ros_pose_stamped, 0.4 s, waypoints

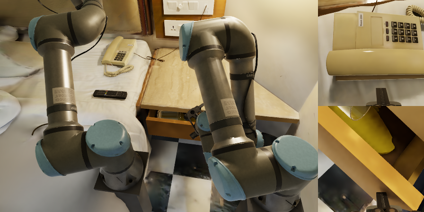R 336 -20 97, 49 6 -87, 61 -74 29, 0. L 757 580 379, -6 -37 -93, -99 14 0, 0. Camera -328 2 1023, 65 17 -74, 17 -98 -8
right_pose: {position: {x: 0.3356, y: -0.0204, z: 0.0974}, orientation: {x: 0.900, y: 0.354, z: 0.246, w: 0.066}}
right_gripper: {position: 0.0000}
left_pose: {position: {x: 0.7574, y: 0.5803, z: 0.3795}, orientation: {x: 0.644, y: -0.741, z: 0.124, w: 0.146}}
left_gripper: {position: 0.0001}

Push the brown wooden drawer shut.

right_pose: {position: {x: 0.3641, y: -0.0219, z: 0.0972}, orientation: {x: 0.911, y: 0.281, z: 0.291, w: 0.078}}
left_pose: {position: {x: 0.7574, y: 0.5806, z: 0.3796}, orientation: {x: 0.644, y: -0.741, z: 0.122, w: 0.145}}
left_gripper: {position: 0.0002}
